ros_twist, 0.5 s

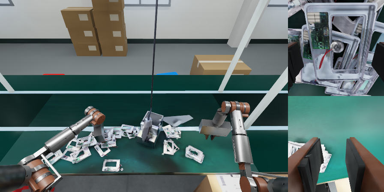R 618 -398 128, 7 -8 -99, -18 -98 6, 23. L 672 277 47, 11 -2 -99, 95 28 10, 71. Base. Camera 153 1 865, 75 0 -66, 0 -100 0

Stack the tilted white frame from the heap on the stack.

right_twist: {linear: {x: 0.000, y: 0.000, z: 0.000}, angular: {x: 0.00, y: 0.00, z: 0.00}}
right_gripper: {position: 0.023}
left_twist: {linear: {x: 0.006, y: -0.001, z: -0.012}, angular: {x: 0.00, y: 0.00, z: 0.00}}
left_gripper: {position: 0.072}
cmd_vel: {linear: {x: 0.000, y: 0.000}, angular: {z: 0.000}}
